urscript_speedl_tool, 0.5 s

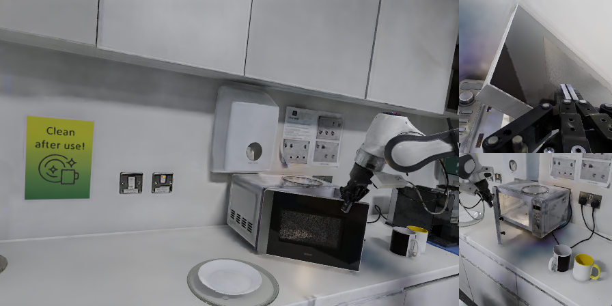R 422 241 943, -16 95 29, -87 0 -49, 0. Camera 474, 1 10 99, 99 -11 0

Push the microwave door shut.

speedl(in_tool([-0.092, -0.099, 0.034, 0.02, 0.00, 0.06]), a=5)
rq_move(255)
